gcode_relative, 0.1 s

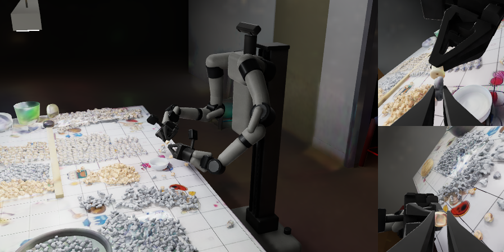R 441 106 150, 33 94 -12, 60 -31 -74, 13. L 431 144 129, 50 -86 7, -74 -47 -47, 8. Camera 887 1715 825, -31 -89 -34, -95 33 0

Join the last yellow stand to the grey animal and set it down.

T1 G91 G1 X0.0 Y0.0 Z0.0 A0.0 B0.0 C0.0 S0.0
T2 G91 G1 X0.4 Y-1.5 Z1.4 A0.0 B0.0 C0.0 S0.0
